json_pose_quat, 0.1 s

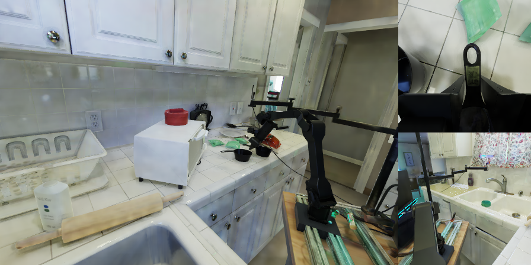R 329 -317 37, 45 -4 -89, -15 -99 -3, 19. Camera 237 754 446, 36 -88 -31, -91 -40 6
{"arm": {"position": [0.329, -0.317, 0.037], "rotation": [0.005, 0.970, -0.076, 0.230], "gripper": 0.019}}

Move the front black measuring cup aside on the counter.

{"arm": {"position": [0.329, -0.316, 0.032], "rotation": [0.007, 0.970, -0.074, 0.230], "gripper": 0.014}}
